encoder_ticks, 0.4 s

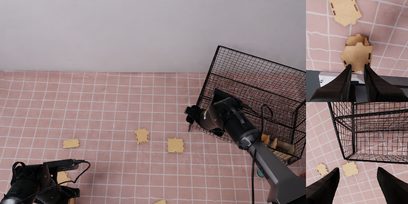R joints 21 98 -76 -2 55 47, 364 -150 148, 25 10 -96, -38 -91 -19, 65. L joints -2 71 -31 -6 61 -5, 136 279 74, -14 -4 -99, 12 -99 2, 21. Camera 18 8 939, 47 0 -88, 0 -100 1
2290,3164,1184,2023,2674,2585,65,2029,2854,1696,1977,2744,1987,21

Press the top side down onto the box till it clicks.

2290,3164,1184,2023,2674,2585,66,2017,2916,1682,1988,2705,1972,20
